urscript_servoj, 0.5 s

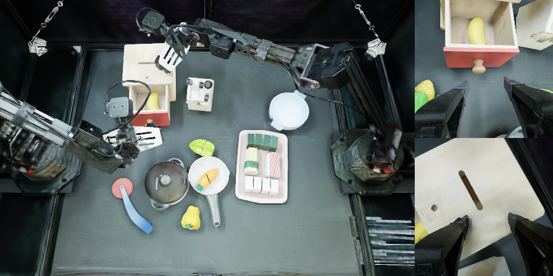R joints -27 43 -38 3 48 -3, 290 136 122, 23 54 -81, 92 -40 0, 48. L joints -19 -3 41 50 69 -142, 65 174 112, 71 -13 -70, 4 -98 22, 45. Camera -303 7 900, 40 -1 -92, 0 -100 1
servoj([-0.4731, 0.7421, -0.6562, 0.0447, 0.8458, -0.0508]) # right
rq_move(50) # right
servoj([-0.3229, -0.0498, 0.7195, 0.8736, 1.1966, -2.4813]) # left
rq_move(63) # left

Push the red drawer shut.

servoj([-0.4701, 0.7510, -0.6447, 0.0371, 0.8578, -0.0457]) # right
rq_move(53) # right
servoj([-0.2969, 0.0374, 0.7702, 0.9239, 1.1075, -2.5866]) # left
rq_move(57) # left
